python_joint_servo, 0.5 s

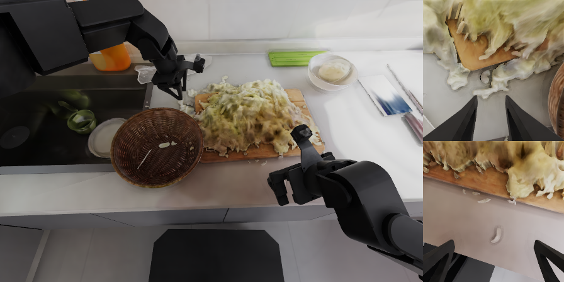R joints -7 40 53 -136 -16 -44 84, 369 -159 62, 41 15 -90, 35 -94 0, 99. L joints 76 -23 -93 53 50 -66 -37, 630 120 60, -6 -26 -96, -98 21 1, 35. Torso joints 67. Base. Camera 219 25 483, 50 0 -87, 1 -100 0
right.servo_j([-0.124, 0.702, 0.925, -2.373, -0.282, -0.774, 1.458])
right.gripper.move(0.099)
left.servo_j([1.322, -0.398, -1.630, 0.933, 0.872, -1.145, -0.654])
left.gripper.move(0.035)
torso.move(0.067)
base.move(0.000, 0.000, 0.000)

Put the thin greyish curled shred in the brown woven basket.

left.servo_j([1.291, -0.340, -1.618, 0.837, 0.671, -1.185, -0.479])
left.gripper.move(0.036)
